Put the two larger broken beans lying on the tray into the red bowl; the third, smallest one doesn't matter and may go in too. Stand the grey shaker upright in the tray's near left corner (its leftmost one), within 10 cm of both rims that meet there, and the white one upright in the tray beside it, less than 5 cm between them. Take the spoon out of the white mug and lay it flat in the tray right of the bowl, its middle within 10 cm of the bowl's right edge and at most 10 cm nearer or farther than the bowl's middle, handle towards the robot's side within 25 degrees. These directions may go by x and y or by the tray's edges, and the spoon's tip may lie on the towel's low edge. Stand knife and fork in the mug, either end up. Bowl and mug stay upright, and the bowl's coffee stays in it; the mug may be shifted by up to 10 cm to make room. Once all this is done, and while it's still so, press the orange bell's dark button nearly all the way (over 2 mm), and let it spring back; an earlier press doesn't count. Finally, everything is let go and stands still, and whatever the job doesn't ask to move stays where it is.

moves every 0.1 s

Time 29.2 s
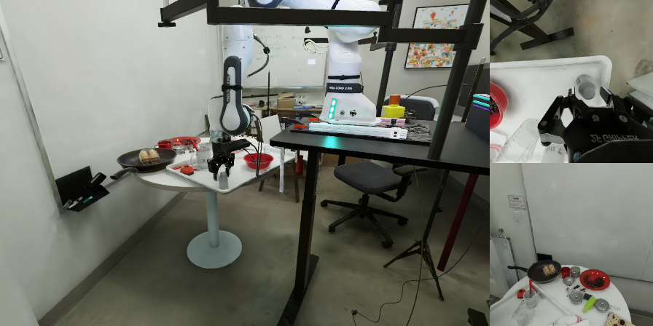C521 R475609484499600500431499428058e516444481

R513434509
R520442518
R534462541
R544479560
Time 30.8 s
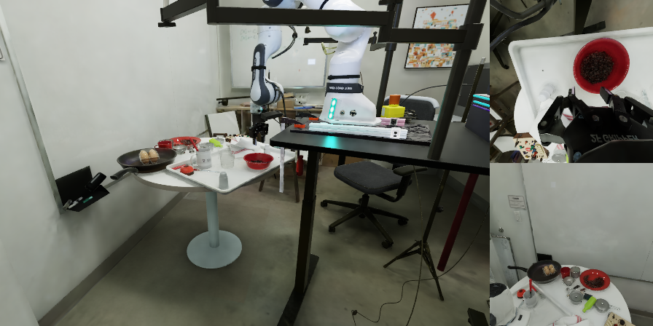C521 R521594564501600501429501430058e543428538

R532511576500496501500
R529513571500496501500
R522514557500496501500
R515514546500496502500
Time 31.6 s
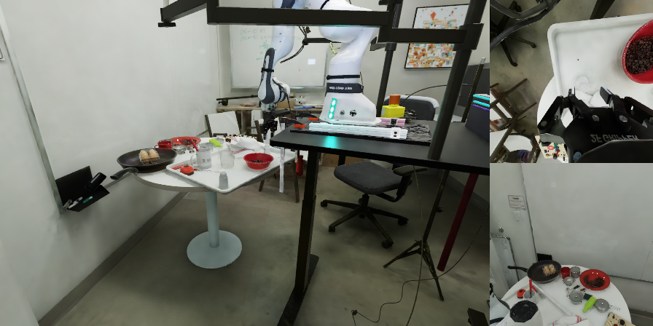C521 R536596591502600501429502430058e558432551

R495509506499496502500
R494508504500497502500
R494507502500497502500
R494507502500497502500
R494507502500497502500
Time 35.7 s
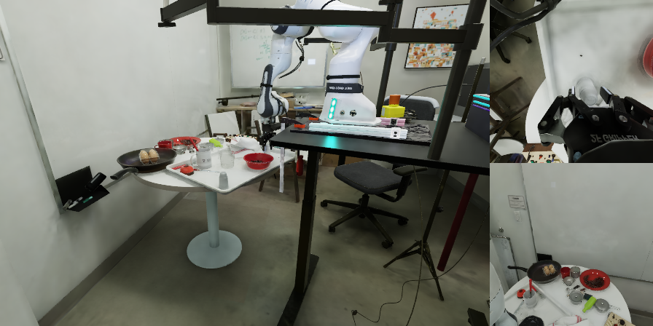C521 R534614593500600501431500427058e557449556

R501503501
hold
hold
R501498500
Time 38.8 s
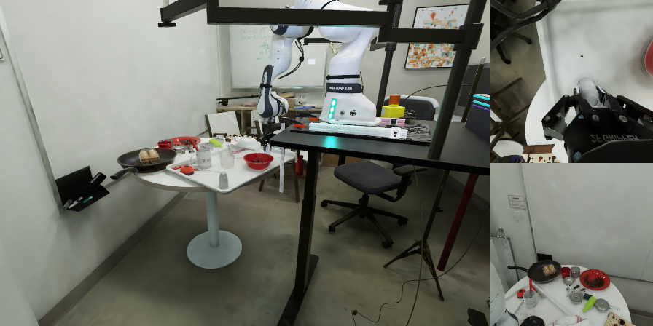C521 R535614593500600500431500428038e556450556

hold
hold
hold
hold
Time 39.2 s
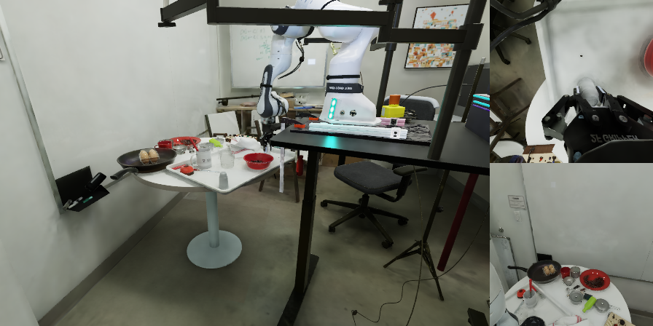C521 R535614593500600500431500428039e557449556

hold
R499488497
R498476494500500500490
R490463476500506499490
R483453459500512499490
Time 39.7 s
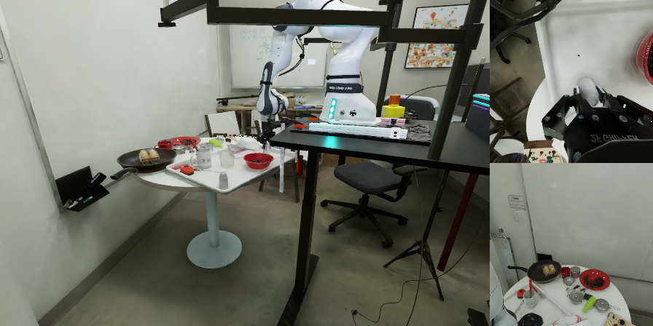C521 R533609591499600500430499429039e556445554

R475449441500517499490
R470447428500520498490
R468451421500522498490
R469455419500523498490
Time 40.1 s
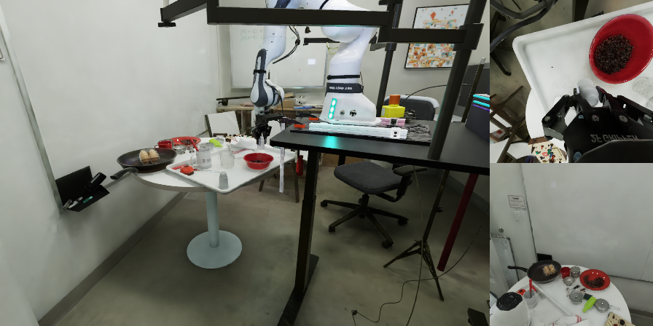C521 R522597572499600499419499442039e548431543

R469465419501524498490
R470473420501525498490
R469483421501525499490
R467490421501524499490
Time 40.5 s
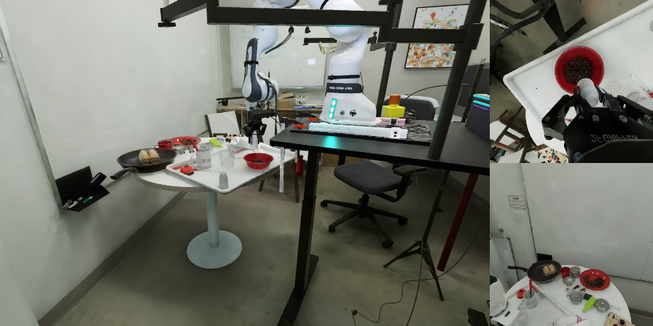C521 R512589546500600499408499460038e538423527

R466500423501524499490
R464507424501524499490
R463517426502525500490
R463527427502525500490
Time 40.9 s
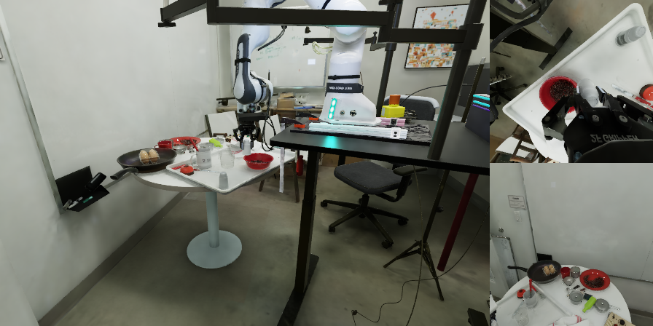C521 R501589522500600499402500481038e529423511

R463539432502524500490
R463549436502524500490
R466552447502522500490
R469552457502520500490
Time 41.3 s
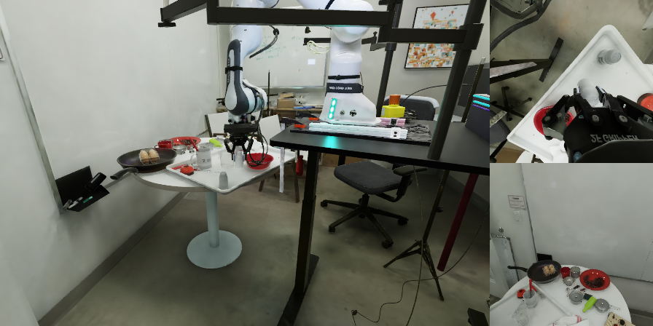C521 R493598501500600499400500500038e520432496

R476549473502515500490
R482546486502511500490
R487539497502508500490
R490534504502506500490
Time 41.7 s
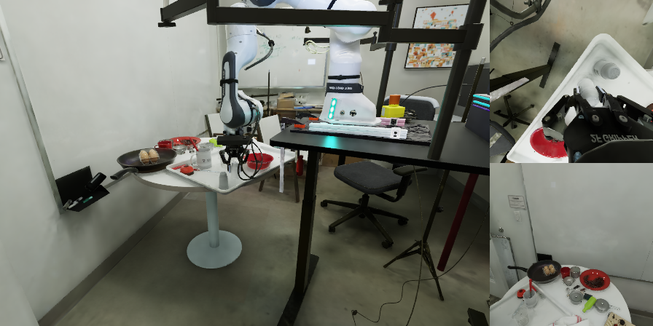C521 R489608494501600499400501507038e516441490

R492527505502505500490
R493522505502504501490
R494516503501504501490
R494513502501504501490
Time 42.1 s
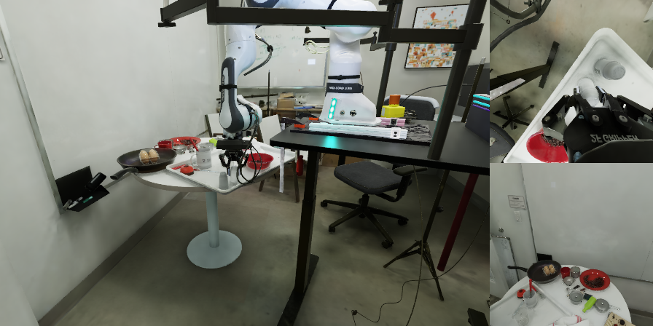C521 R489611495501600500400501508038e515445490

R495511502501504500490
R495510501501503500490
R496510501501503500490
R497510501501503500490
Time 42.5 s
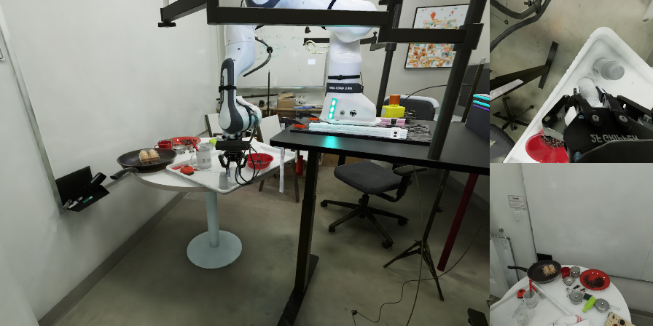C521 R488613495500600500400500509038e515446490

R498508501
R499505501
hold
hold
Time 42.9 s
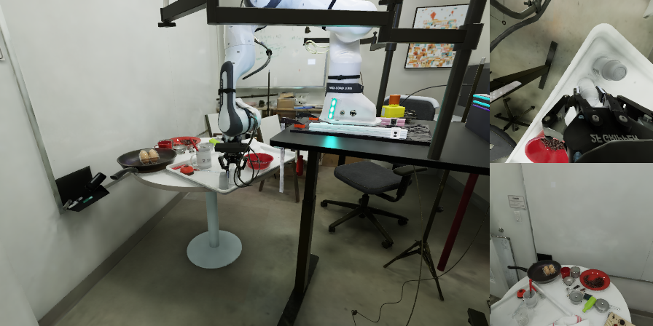C521 R487614495500600500401500511038e514448489

hold
hold
hold
hold
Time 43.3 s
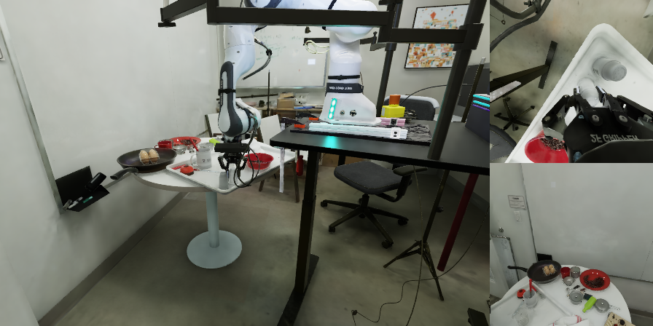C521 R487614495500600501401500511038e514448489

R501499500499500500518
R501499500499500500518
R501499500499500500518
R501499500499500500512
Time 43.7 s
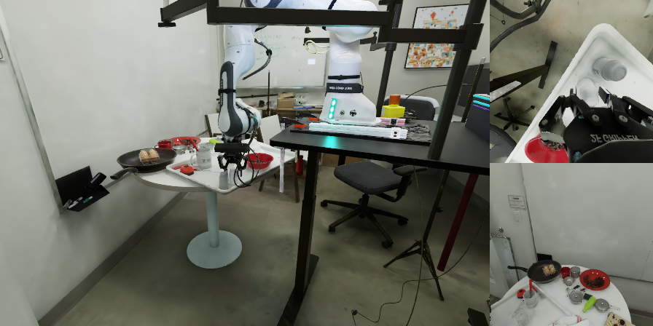C521 R487614495500600501401500511055e514448489

hold
hold
hold
R501499498
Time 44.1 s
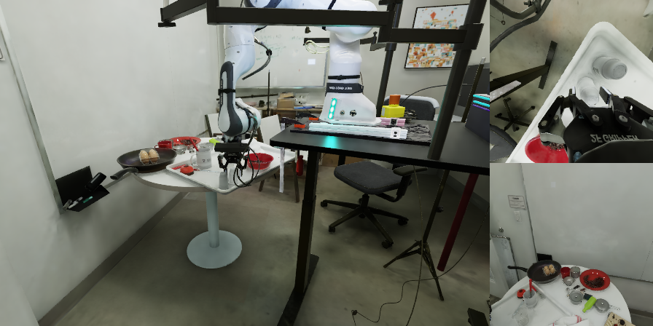C521 R487614496500600500401500512057e514448489

R500499497
R501499498
hold
hold
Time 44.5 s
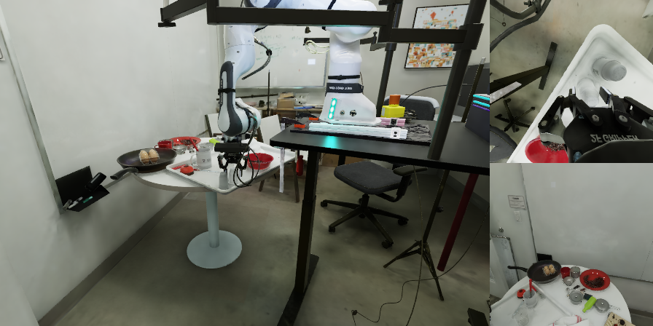C521 R487614495500600500401500512057e514448490

hold
hold
R500486501
R500473501
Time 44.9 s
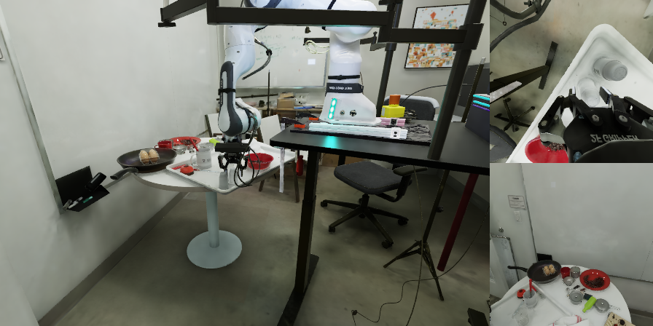C521 R487614495500600500401500511057e515447490

R499459500500501500500
R499448500500503501500
R496447506497511503500
R493450511494519504500
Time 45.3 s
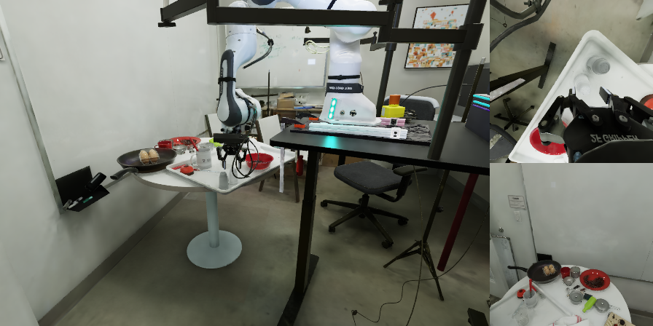C521 R485603496497600500401497514057e517439492

R480457527490529507500
R468463544488537510500
R457467557487542512500
R451471562486545513500
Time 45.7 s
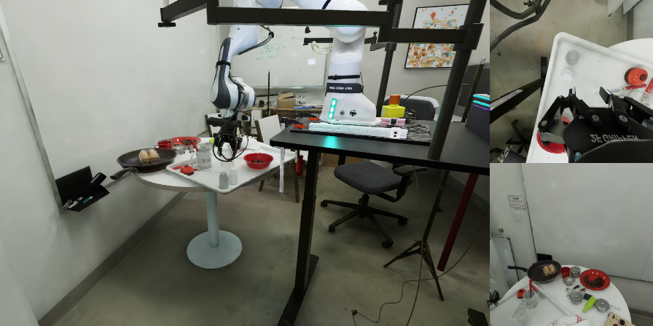C521 R477593509486599491411491545057e524432511

R447474561486546514500
R444476558485547514500
R443480555485547513500
R443485554485547513500
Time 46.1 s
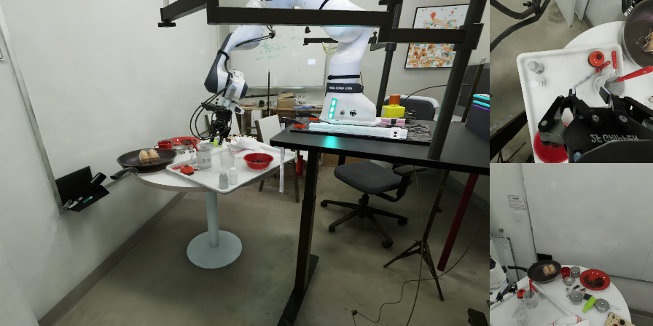C521 R462582529466593488440488579057e536433533

R446490550486545512500
R449493545486542511500
R458499536487536509500
R465502529488530507500
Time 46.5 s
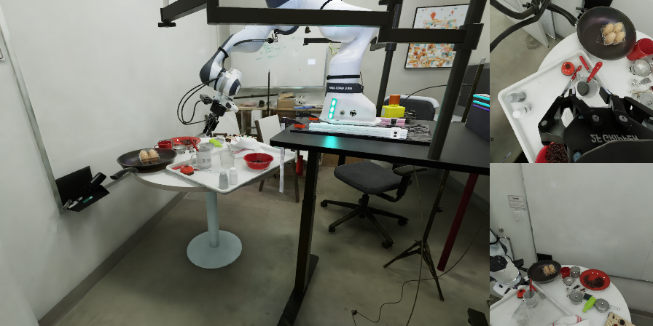C521 R449576545451587493473493596057e543440544

R474506518491524504500
R481507511492519502500
R486508505494514501500
R489507502495512501500
